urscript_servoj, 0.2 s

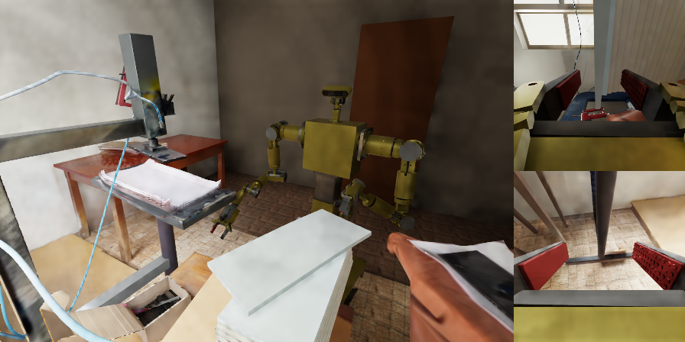R joints -101 90 -106 101 -20 -44 -157, 572 -424 -102, 75 -1 -66, -1 -100 0, 83. L joints -97 -85 146 -119 69 72 31, 616 312 320, 99 16 0, -1 0 -100, 59. Torso joints 161. Base. Camera 1389 571 774, -72 -60 -34, -64 77 0
servoj([-1.7543, 1.5624, -1.8446, 1.7545, -0.3499, -0.7696, -2.7316]) # right
rq_move(0) # right
servoj([-1.7004, -1.4894, 2.5451, -2.0812, 1.2120, 1.2646, 0.5428]) # left
rq_move(75) # left
set_torso([0.161])
set_base([0.000, 0.000, 0.0000])

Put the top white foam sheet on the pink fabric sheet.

servoj([-1.7248, -1.4966, 2.5219, -2.0478, 1.1911, 1.2533, 0.5343]) # left
rq_move(159) # left
set_base([0.000, 0.000, -0.0002])
